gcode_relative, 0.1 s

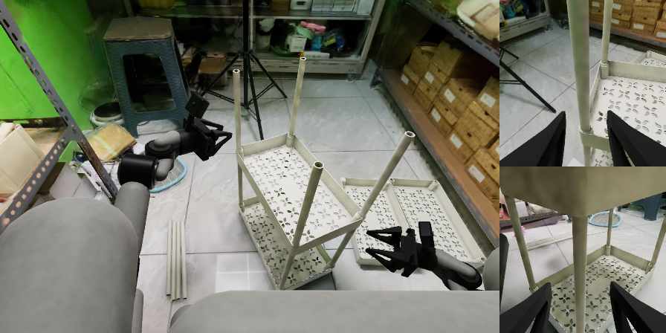R 364 -251 226, 36 93 -8, 93 -36 0, 49. L 576 126 409, 63 -74 -25, -77 -64 -4, 36. Base. Camera 64 62 808, 70 -1 -72, 0 -100 1

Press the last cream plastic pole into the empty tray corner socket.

M2
